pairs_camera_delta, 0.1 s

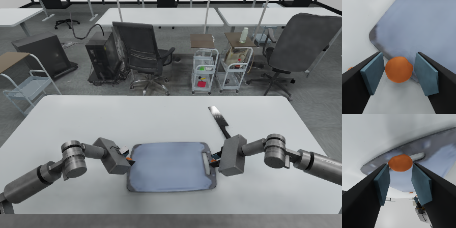R 193 209 727, -49 44 75, -38 68 -63, 33. L -192 202 731, 39 35 85, 64 56 -52, 46. Base. Camera 729, 0 -69 -73

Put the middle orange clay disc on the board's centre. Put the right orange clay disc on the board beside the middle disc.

R: position x=-9 y=+0 z=+0 grip=-3 | L: position x=+12 y=+0 z=+0 rotation rx=+0.1 ry=+0.0 rz=+0.0 grip=-2 | base forward=+0 left=+0 turn_left=+0.0
